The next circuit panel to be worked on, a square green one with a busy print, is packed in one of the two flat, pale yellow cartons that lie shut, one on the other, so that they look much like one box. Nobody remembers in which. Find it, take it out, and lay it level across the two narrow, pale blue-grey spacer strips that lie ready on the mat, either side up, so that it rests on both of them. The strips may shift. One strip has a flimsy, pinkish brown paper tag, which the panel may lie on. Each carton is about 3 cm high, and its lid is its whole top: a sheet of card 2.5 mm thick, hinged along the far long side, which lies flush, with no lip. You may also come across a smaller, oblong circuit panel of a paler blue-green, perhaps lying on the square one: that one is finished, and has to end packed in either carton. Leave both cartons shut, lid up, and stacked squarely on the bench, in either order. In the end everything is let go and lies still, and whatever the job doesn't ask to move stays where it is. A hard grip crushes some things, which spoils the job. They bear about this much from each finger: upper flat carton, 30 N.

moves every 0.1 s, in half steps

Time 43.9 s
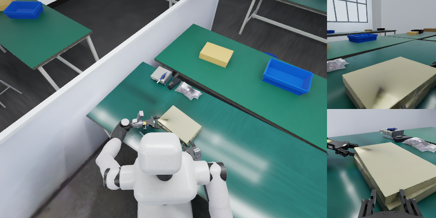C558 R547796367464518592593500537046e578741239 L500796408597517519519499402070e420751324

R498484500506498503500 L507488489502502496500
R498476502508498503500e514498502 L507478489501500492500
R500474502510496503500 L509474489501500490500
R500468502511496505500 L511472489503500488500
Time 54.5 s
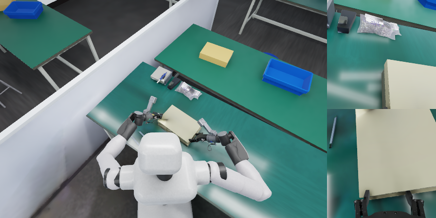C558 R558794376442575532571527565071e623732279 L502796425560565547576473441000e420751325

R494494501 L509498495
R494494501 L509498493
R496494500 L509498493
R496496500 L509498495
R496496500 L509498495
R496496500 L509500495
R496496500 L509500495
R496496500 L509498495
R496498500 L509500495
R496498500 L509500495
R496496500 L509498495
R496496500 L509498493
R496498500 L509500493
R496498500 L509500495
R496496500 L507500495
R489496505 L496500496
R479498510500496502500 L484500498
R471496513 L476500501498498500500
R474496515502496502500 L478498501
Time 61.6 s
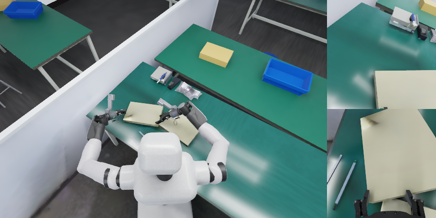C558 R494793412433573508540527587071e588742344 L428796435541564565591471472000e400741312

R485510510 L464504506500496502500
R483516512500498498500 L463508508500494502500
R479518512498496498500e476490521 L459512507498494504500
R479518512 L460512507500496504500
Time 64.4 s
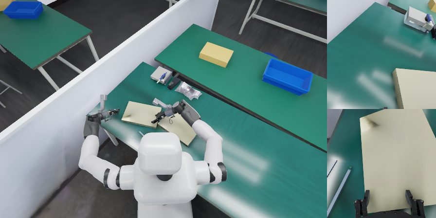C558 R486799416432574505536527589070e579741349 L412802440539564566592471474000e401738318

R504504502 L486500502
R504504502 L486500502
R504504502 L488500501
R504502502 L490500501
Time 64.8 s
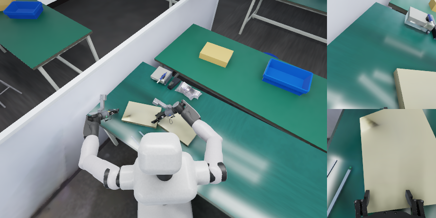C558 R486799416433574505537527589070e579741349 L411802440538565566592471475000e401738318

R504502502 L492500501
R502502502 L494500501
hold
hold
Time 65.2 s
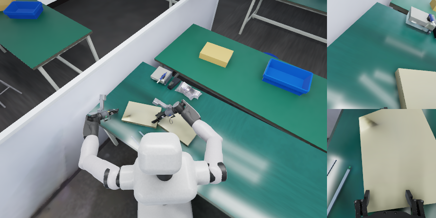C558 R486799416433574506537527589070e579741349 L410802440538565566593472475000e401738318

hold
hold
R507496493500502500475 L508490497502500500540
R515492488500502500475 L515482494502500500540
R518488484502502502484 L523480489500502500540
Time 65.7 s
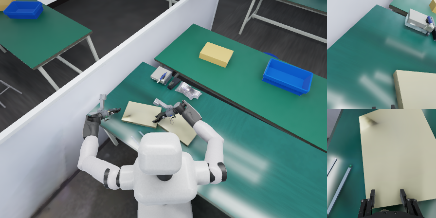C558 R487798415433574506538527589049e581741348 L411800440537564567593472475029e400738317

R518488484 L523480489500502500540
R518488480502502502500 L523480491500502500528
R518488482 L523480489500502498514
R514492484500502502500 L521484492
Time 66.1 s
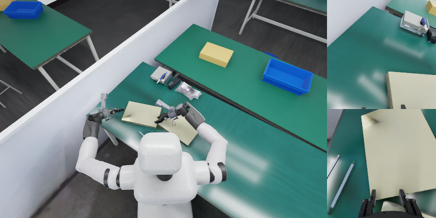C558 R492796412433573509539525588046e587743344 L416795438538564567593472475069e398738314

R516496484504506504500 L523492491504506500500
R518498482506508503500 L529498489506510497500
R519502476504506504500 L532504484504512498500
R520500478504506504500 L532506484504512498500
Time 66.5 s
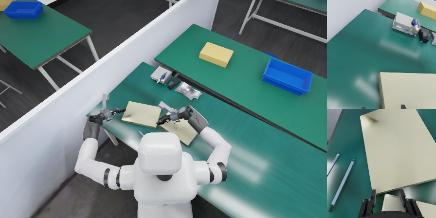C558 R495795409432572516544522587046e592746338 L420793436543561567591472468069e397739312

R520500480506508503500 L533504486504512498500
R520500478507508505500 L532504484504512498500
R510502483 L521502490502508500500
R512504484502504502500 L521504490502508500500
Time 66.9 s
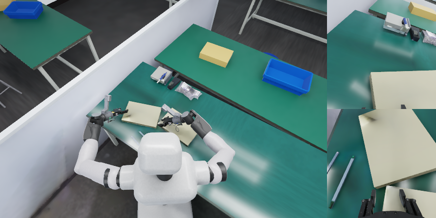C558 R499796406431570521547520586046e597748331 L425793435547559566588472462069e397739311

R514498484504506504500 L529504489504510498500
R520500478504506504500 L535506486506512497500
R522502477506506503500 L534506484504512498500
R520500478506508503500 L534504484504512498500
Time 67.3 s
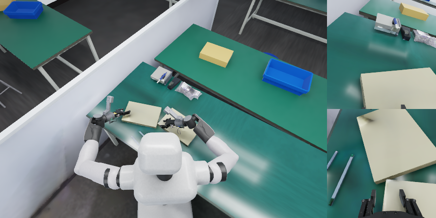C558 R503795404431567529551516584046e601749324 L430793433553555565585473454069e397739310

R520502478504508504500 L533504486506512497500
R510500483 L523506489502508498500
R512502484502504502500 L523506487502508498500
R516498484506506503500 L529504487504510498500
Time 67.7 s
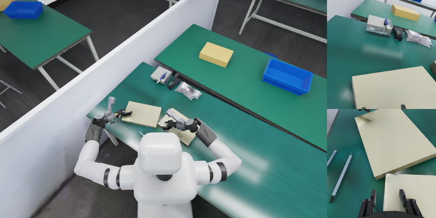C558 R506795401432564534555515582046e604750318 L434793431557552563581474448069e397740310

R520500478506508503500 L534506484504510498500
R519502476504508504500 L537504486504512498500
R517502476504506504500 L536504484504512498500
R520502478506506503500 L535504486504512498500
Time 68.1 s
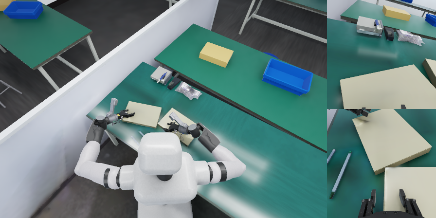C558 R510795398432561541559512580046e608749311 L440793429562549561577475441069e398740309

R512502483 L525504489504508498500
R512502483502504502500 L525504489504508498500
R516498484504506504500 L529504487504510498500
R520500478504508504500e511496456 L535504486504512498500
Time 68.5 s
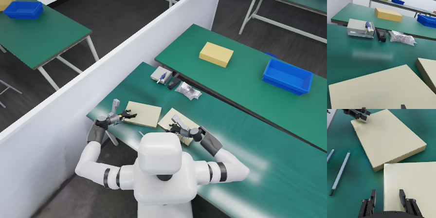C558 R513795395433558546562510578046e611748305 L445793427566546558573477436069e398741309

R520502478504508504500e511496456 L533506486504512498500
R517502476504508504500 L533504486504510496500
R520504478506506503500 L533502486504510496500
R512502483 L525504489502508498500
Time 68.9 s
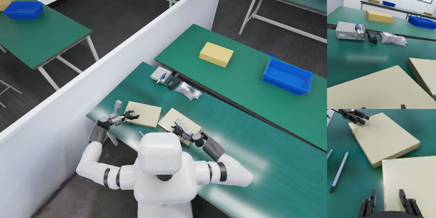C558 R516794392434554552566508575046e614747298 L450793425571543556568477431069e399742310

R514504484502504502500 L523506489502508500500
R516498484506508503500 L529504489504510498500
R520502478504508504500 L533502486506512497500
R519504476504506502500 L533502486506512497500
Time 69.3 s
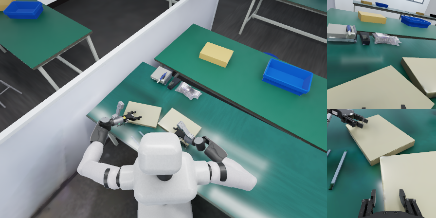C558 R521795389436551558570506571046e616744292 L455793423575541552563480425069e400743311

R520502478506506501500 L533502486504512498500
R518500478504508504500 L533502488504510498500
R510502483 L523502491502506498500e512512501
R510502483502504502500 L523502489502508498500
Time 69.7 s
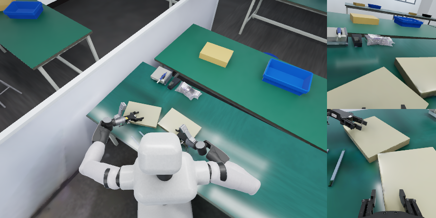C558 R524795386438548562573505568046e618741287 L460793421579539548558481421069e402744311

R516498484506506503500 L529500489504510496500
R520502480506506503500 L531502488506512497500
R520504478504506504500 L533502486506512497500
R518502478504508504500 L533502486504510498500
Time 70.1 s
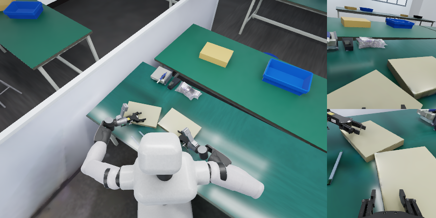C558 R528794383441543568576504564046e620738283 L465793419582535544552484416069e404746312

R518502478506508501500e503488470 L533502486504510498500
R510502483 L523500491504508498500
R512502484502504504500 L523502491504508498500
R516496484504506504500 L529502489504510498500
